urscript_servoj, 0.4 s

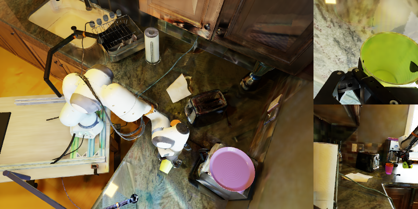R joints -24 17 -2 -121 -28 133 115, 474 -312 68, -18 -30 -94, 86 -52 0, 70. Camera 375 -519 1281, 5 45 -89, 100 -7 2
servoj([-0.4246, 0.2954, -0.0409, -2.1169, -0.4940, 2.3270, 2.0040])
rq_move(52)

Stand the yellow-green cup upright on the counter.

servoj([-0.4230, 0.3070, -0.0408, -2.0973, -0.4868, 2.3161, 1.9976])
rq_move(170)
